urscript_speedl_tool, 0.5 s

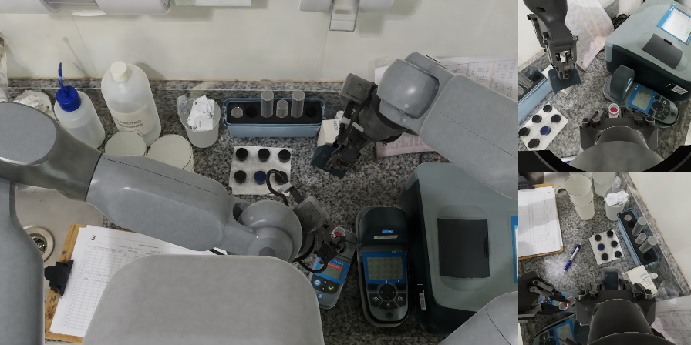R 130 1038 484, -28 96 10, 35 0 94, 39. L 142 1080 353, 47 82 31, 56 -1 -83, 24. Camera 1183, 0 92 40, 100 0 0

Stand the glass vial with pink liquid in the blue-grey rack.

speedl(in_tool([0.000, 0.000, 0.000, 0.00, 0.00, 0.00]), a=5) # right
rq_move(173) # right
speedl(in_tool([0.005, -0.116, -0.071, 0.05, 0.10, -0.05]), a=5) # left
rq_move(217) # left
